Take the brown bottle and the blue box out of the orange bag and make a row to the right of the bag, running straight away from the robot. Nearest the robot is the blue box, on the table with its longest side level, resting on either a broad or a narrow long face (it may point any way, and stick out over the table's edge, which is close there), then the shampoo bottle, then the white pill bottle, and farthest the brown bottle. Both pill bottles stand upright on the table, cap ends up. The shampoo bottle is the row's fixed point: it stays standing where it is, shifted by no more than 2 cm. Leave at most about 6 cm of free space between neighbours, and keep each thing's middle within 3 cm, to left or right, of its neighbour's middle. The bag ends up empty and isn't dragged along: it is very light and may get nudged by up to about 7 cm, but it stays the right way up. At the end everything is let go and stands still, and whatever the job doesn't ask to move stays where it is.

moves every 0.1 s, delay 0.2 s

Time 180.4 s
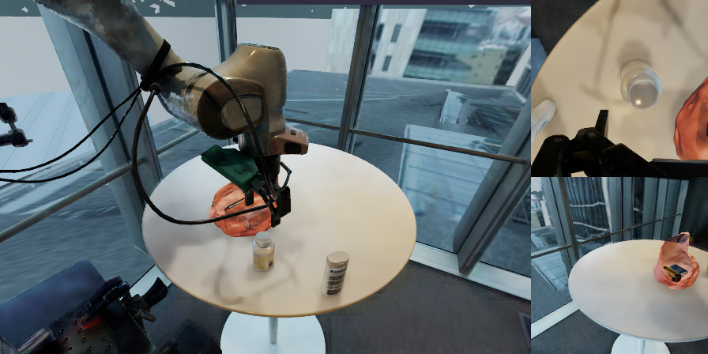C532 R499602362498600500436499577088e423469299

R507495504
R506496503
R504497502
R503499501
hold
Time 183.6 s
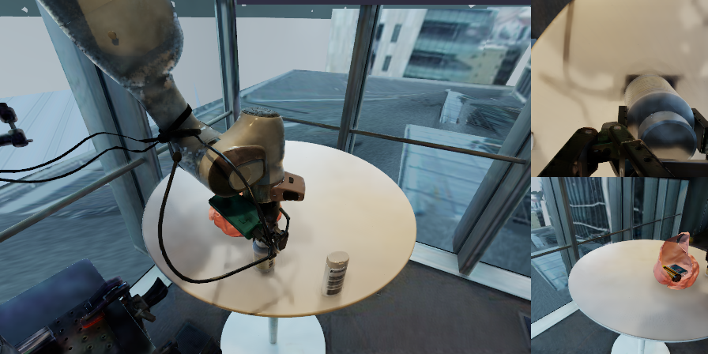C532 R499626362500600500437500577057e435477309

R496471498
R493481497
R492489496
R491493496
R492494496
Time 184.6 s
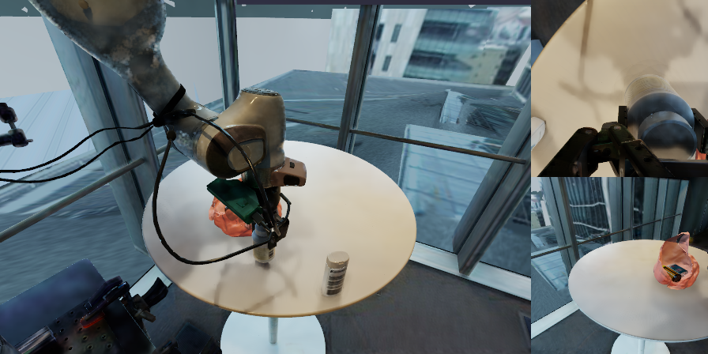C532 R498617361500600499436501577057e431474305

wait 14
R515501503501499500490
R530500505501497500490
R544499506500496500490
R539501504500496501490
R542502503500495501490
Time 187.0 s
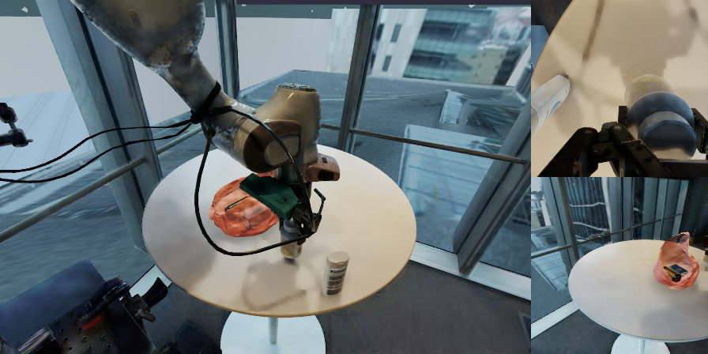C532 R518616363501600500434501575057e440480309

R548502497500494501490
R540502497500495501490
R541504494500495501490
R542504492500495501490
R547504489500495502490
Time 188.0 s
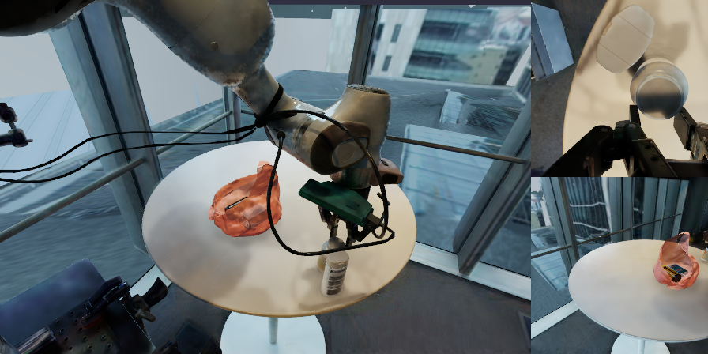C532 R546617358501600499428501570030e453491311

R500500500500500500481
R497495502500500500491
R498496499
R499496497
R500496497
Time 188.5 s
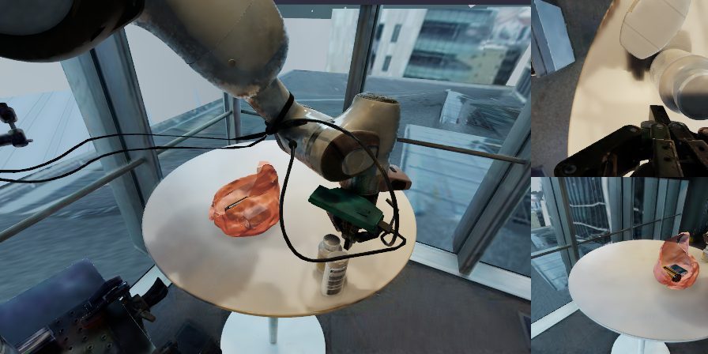C532 R548620359501600499428501569001e456494312

R500496497
R501479497
R502462498
R496457497500498500540
R488459496500496500540
R478472496500493501540
R470484495500491501540
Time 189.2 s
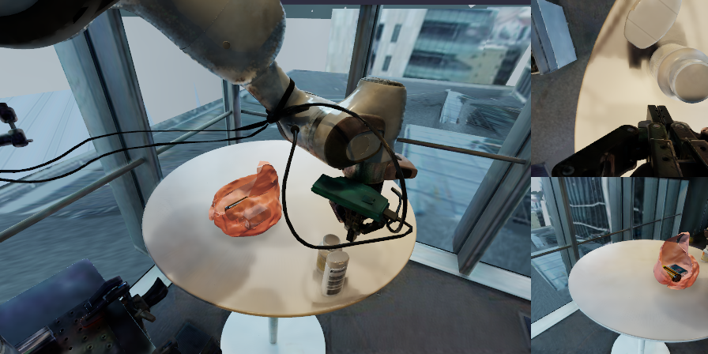C532 R549610359502600499428502569014e454491310

R467497495500490502540
R468505495500490501540
R475514495500491500540
R483521496500493499530
R490530497501494498520
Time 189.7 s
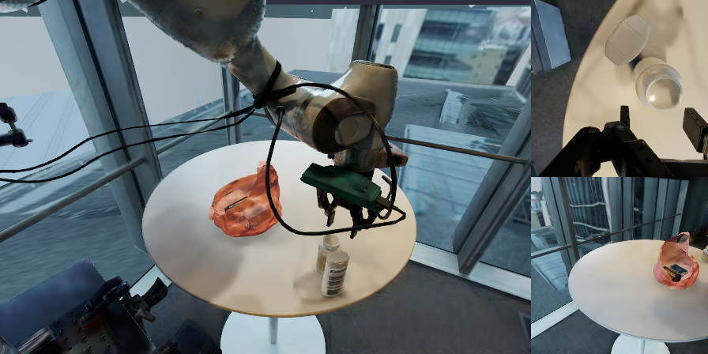C532 R541608358499600499423499564064e449486308

R495535498501495498510
R499529499501496498500
R502529500501496498500
R504527501501496498500
R504521501501496498500
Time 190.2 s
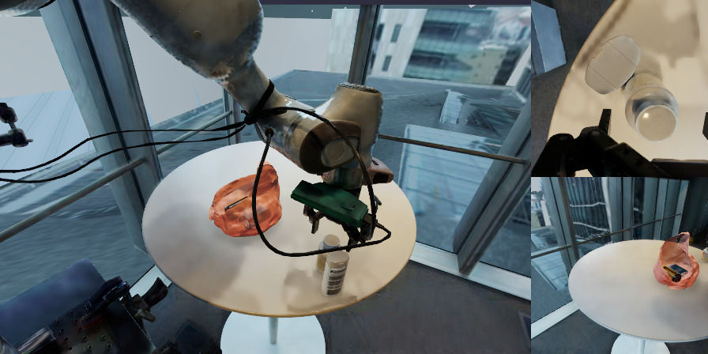C532 R537617357498600499422499563083e450487309

R504520501501496498500
R504519501501497498500
R505515501501497498500
R505512501501497498460
R505508501501497498460
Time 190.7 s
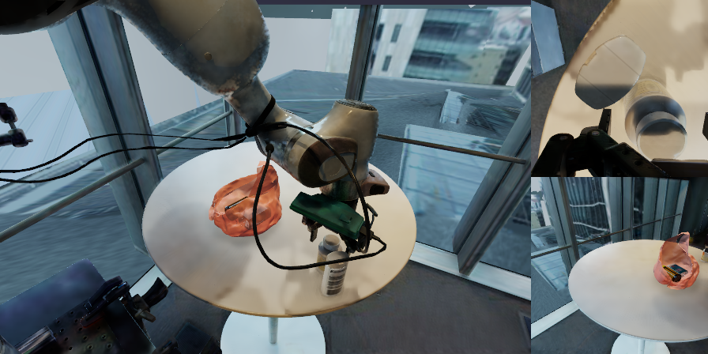C532 R537623357498600499422499562083e452490310

R506506501501497497460
R506505501501497497460
R505505501501497498460
R503505500500497498460
R502505499500498499460
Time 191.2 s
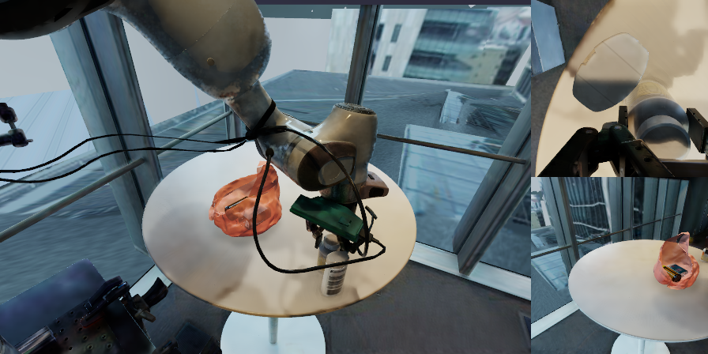C532 R537624358499600500421499562056e453490311

R501505499500498499460
R501505499
R500505499
R500505498
R500505498
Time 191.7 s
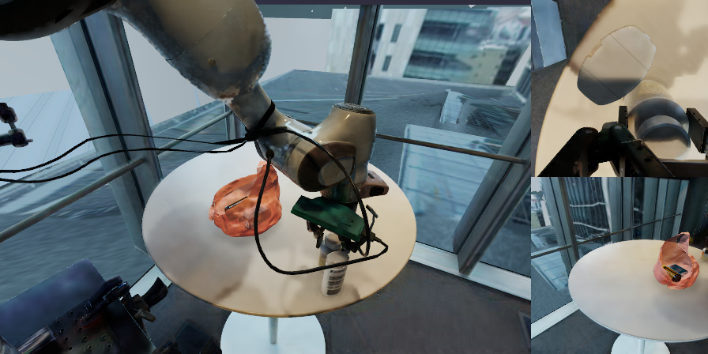C532 R538624358500600500420500560056e453490310

R499495498
R499485498
R499485498
R499485498
R499486499
R498486499
R497488499
R496491499
R494496498
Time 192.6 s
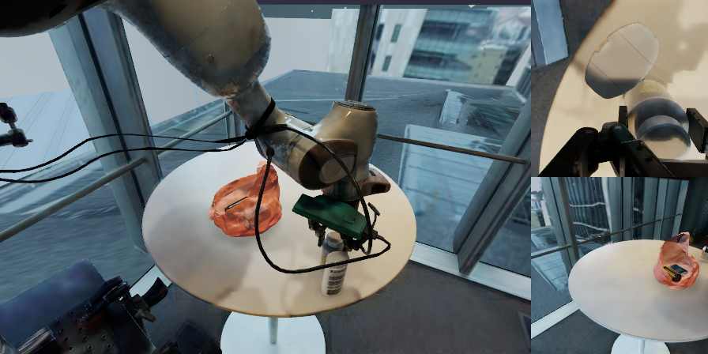C532 R539621358502600500420501560056e453490310

R495499498
R496501498
R498502498
R499501499
hold
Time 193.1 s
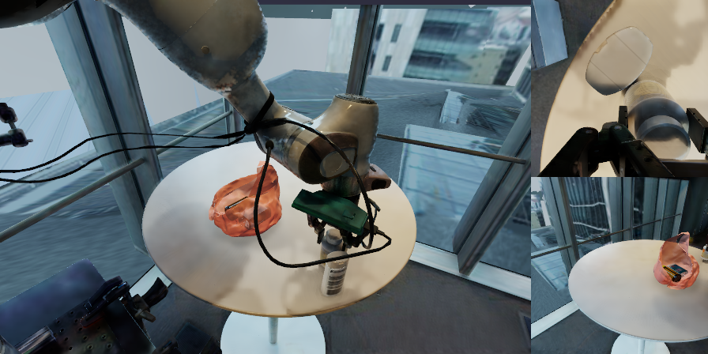C532 R538620358500600500420500560056e452488309

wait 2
R513498499500502500490
R525497498
R533498494500503500490
R538503493500504500490
R531513495
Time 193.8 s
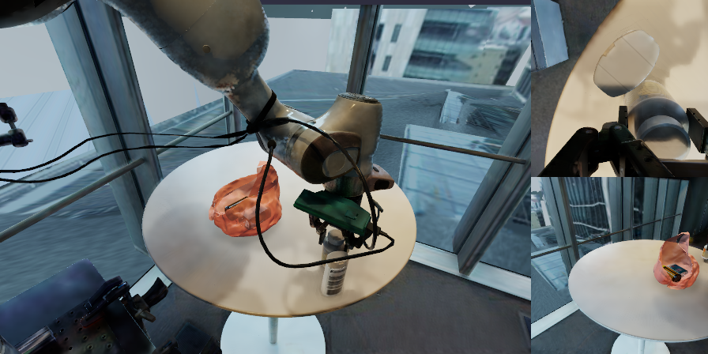C532 R541618356500600499421501561056e453489309

R523521499
R515523503
R511522506
R510517507501499500518
R511512507501499499518
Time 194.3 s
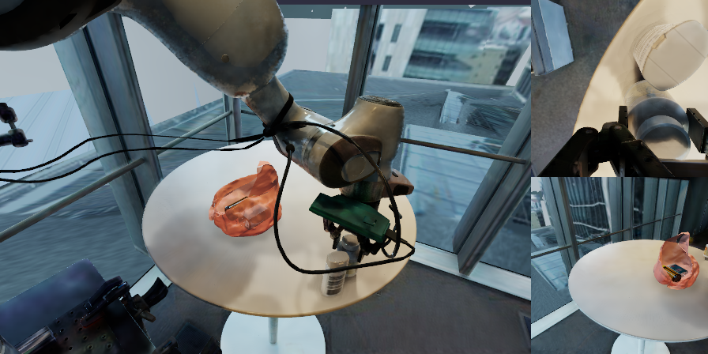C532 R546621353499600499423500563056e456492308

R511509507501500499518
R511508507501500499511
R510508506
R509509506
R508509505
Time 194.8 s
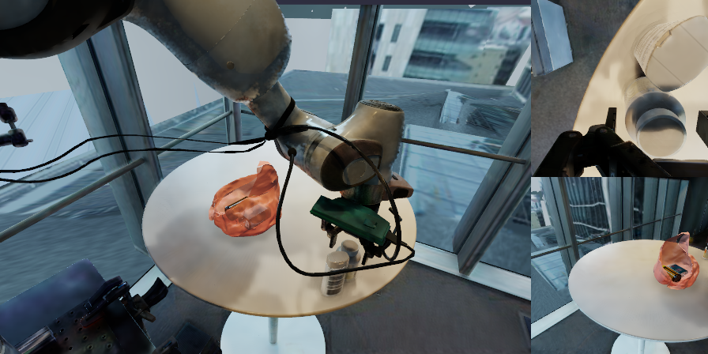C532 R547621353499600499422500563074e457493309

R506507504
R504504503
R502501502
R501499501
R500498501
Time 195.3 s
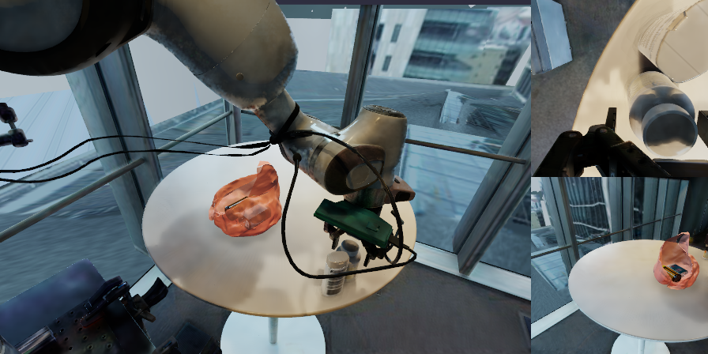C532 R549624354499600499422500563074e458495310

R499476500
R498453500
R493434502
R484421503
R471435510498500501500
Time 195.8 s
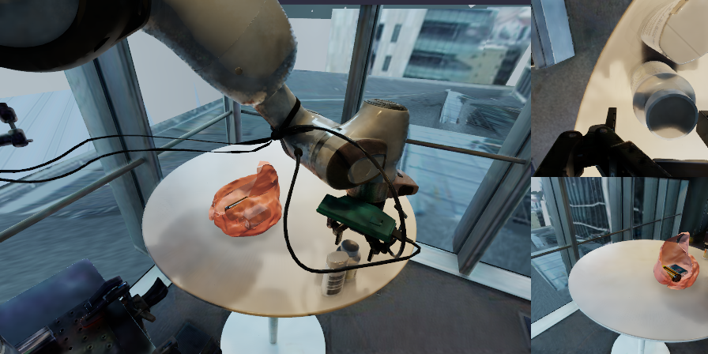C532 R551617356502600500422501563074e456493310

R460454516497500500500
R453474519496501500500
R448489519495502500500
R448495517494502499500
R450496516494502498500
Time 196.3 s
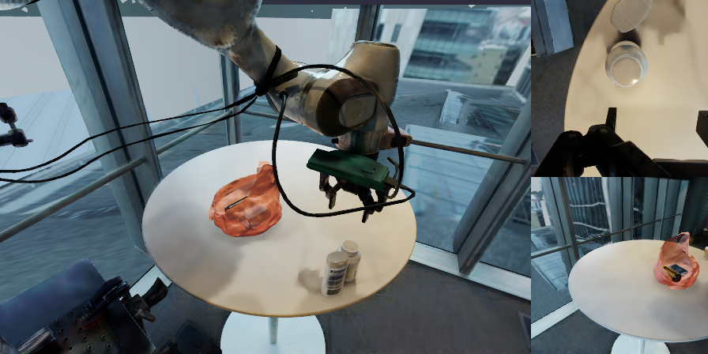C532 R543600366503600501421502561074e447485309

R464496507495502498500
R465495509496502497500
R465495511497502496500
R461495515496502495500
R467495510497501496500
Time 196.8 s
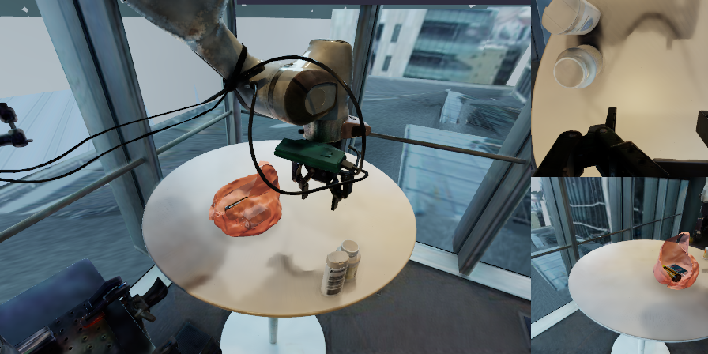C532 R530600375504600497421505561074e442482312

R466495512497501496500
R465495513497502496500
R461495516497502495500
R469495510497502496500
R467495512497501496500
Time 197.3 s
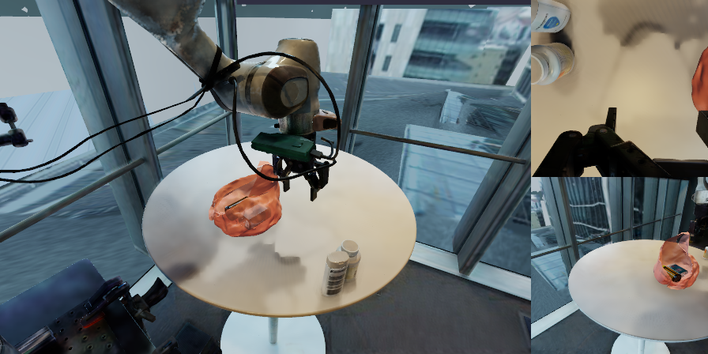C532 R518600384507600494421509560074e437481314

R467495512497501495500
R463495516496501495500
R470495510497502496500
R469495511497502496500
R468495511497502496500
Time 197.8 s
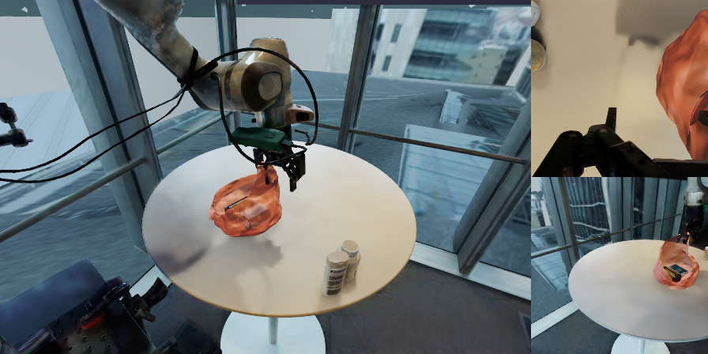C532 R507601394510599493420512559074e433480317

R466495512496502495500
R471495508496502496500
R473495506496502496500
R478495502496502497500
R481495499495502497500
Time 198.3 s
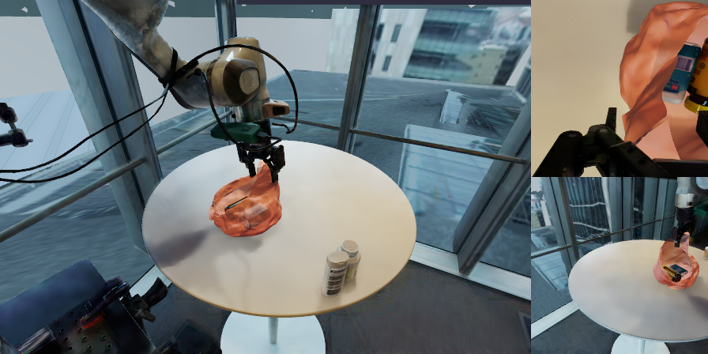C532 R497600403513599492421515559074e430480320

R483495498495502497500
R485495497496502497500
R488495497496502497500
R490495496496502498500
R491496495496502498500
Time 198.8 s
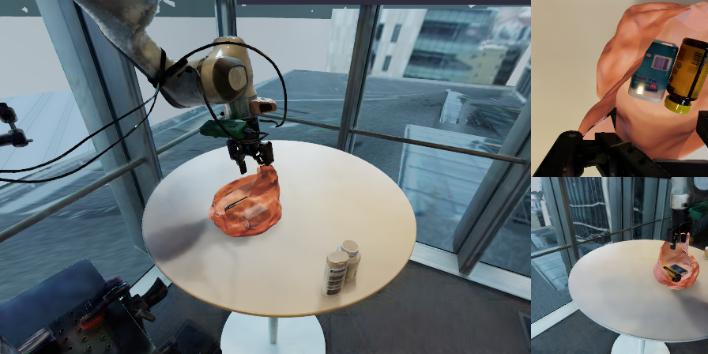C532 R491600407514599491421517558074e428480321

R492496496496502498500
R492496496496502497500
R494496495496502497500
R496496494496502497500
R498496492496503498500
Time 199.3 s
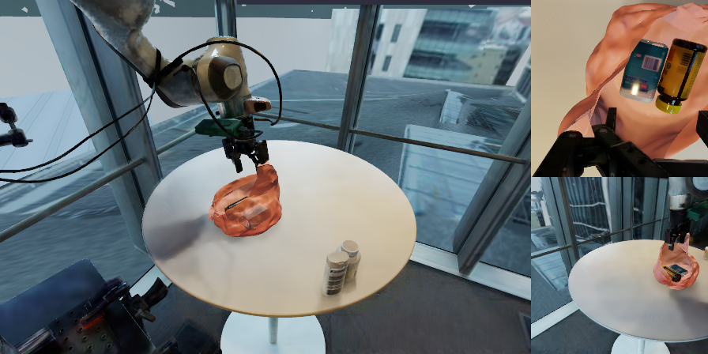C532 R488600409515598491420518558074e427480322

R499496491496503498500
R500496491496503498500
R500496492496502498500
R500496494497502499500
R499496496
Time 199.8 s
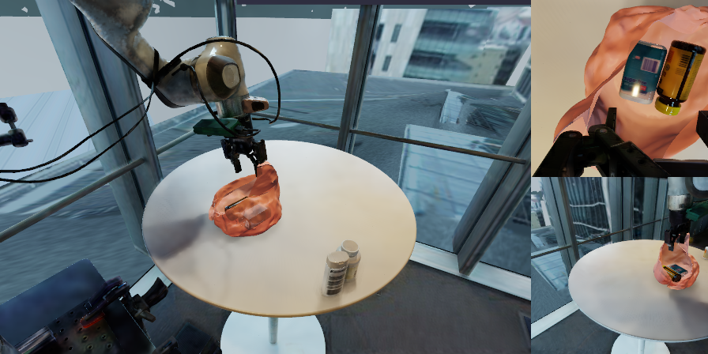C532 R488600408516598489421520559074e427480322

R500497497
R501498497
R501499498
hold
hold
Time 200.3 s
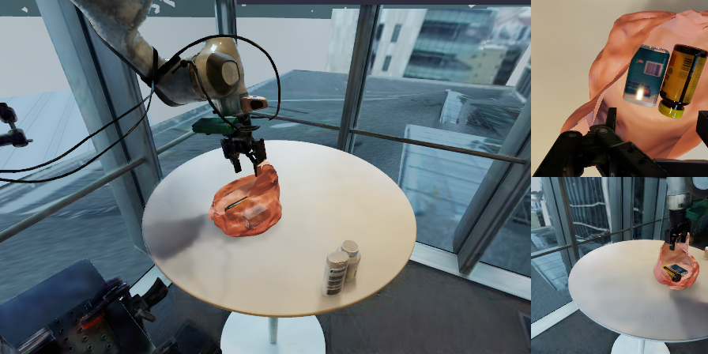C532 R488600407516598487422521560074e427480322

hold
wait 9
R502514494500503499500
R504528489500507499500
R507539485500511499500
R510547488501512498500
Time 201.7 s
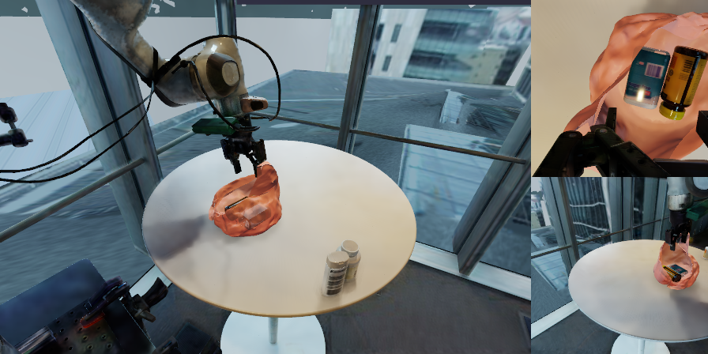C532 R487601405516598485424521561074e428480322

R513553491501512498500
R512549495502510498500
R511546500502507498500
R510544503502504498500
R509539506502503498500
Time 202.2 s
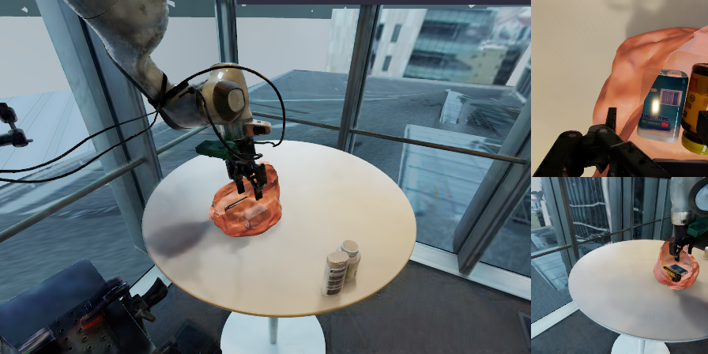C532 R489616398514597482432523570074e431483325

R508536507502502498500
R508534508502501498500
R508532509503501498500
R508529510503501498500
R508526510502501497500
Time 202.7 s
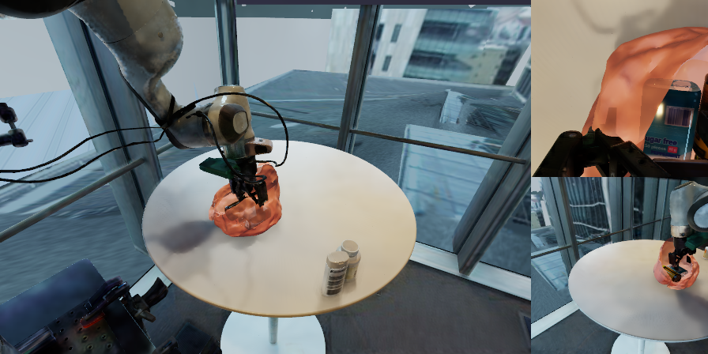C532 R489627397513597481433523571074e434488329

R508521509502501498460
R508520508501501498460
R507521507501501498460
R507522504501501498460
R506523503500501499460
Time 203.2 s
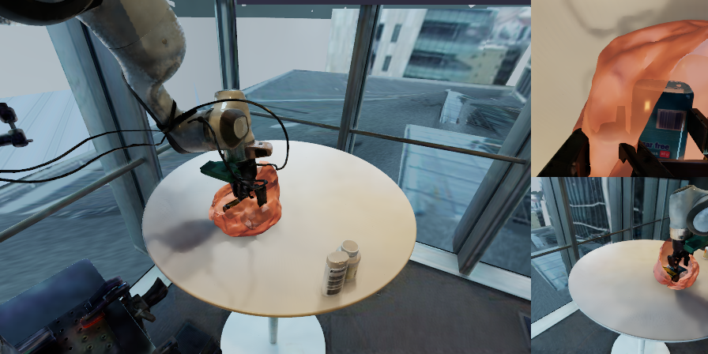C532 R489628399514598483433522571050e434489330

R506523501500501499462
R506523501500501499472
R506522501500501499483
R506523500500501499493
R505523499
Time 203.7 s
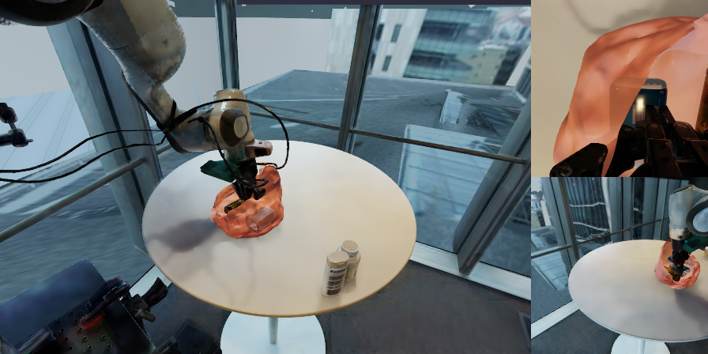C532 R490628400515598484433522571000e434489330

R505523499
R505523499
R505523499
R505523499
R505523499
R505523499
R505519499
R505516499
R503496500
R502477501
R501458500
R499441499
R497429496
R493425494
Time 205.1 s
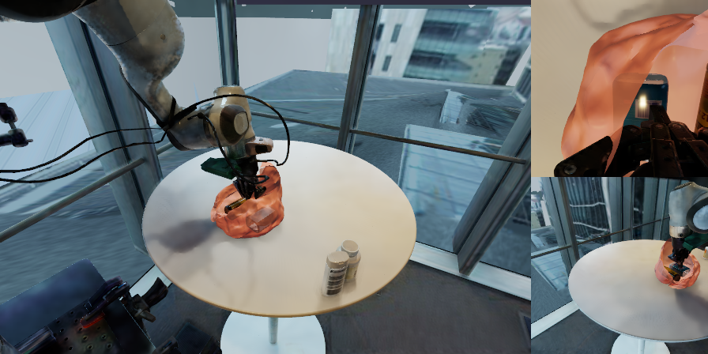C532 R491622399516597483435523572001e433486328

R491445494
R489467495
R489486496500499503500
R490497497499499503500
R491499498499499503500
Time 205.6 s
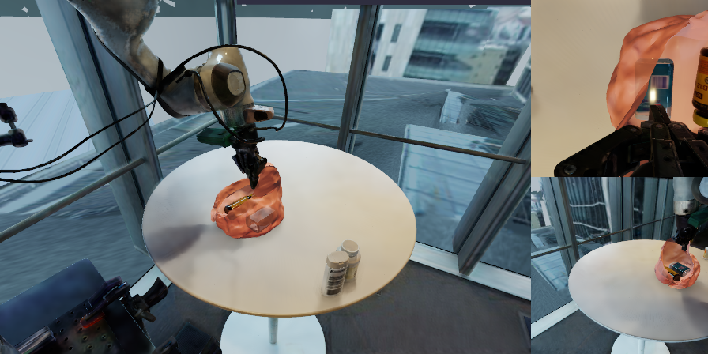C532 R492603398518597483436524572001e428479321

R492498500500499503500
R494497501
R496496501
R498496500
R499496500
